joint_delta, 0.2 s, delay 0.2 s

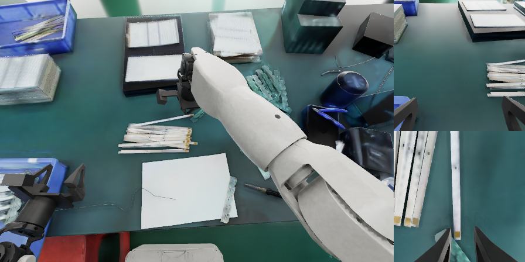R joints -53 -22 65 57 21 -17 76, 691 -75 38, -4 17 -98, 98 21 -1, 24. L joints -30 3 2 -125 5 25 1, 451 234 134, 94 -3 -35, -3 -100 3, 89. Camera 333 -113 624, 42 0 -91, 0 -100 0

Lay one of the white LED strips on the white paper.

R513499499501498501487500 L500501502503501497502500
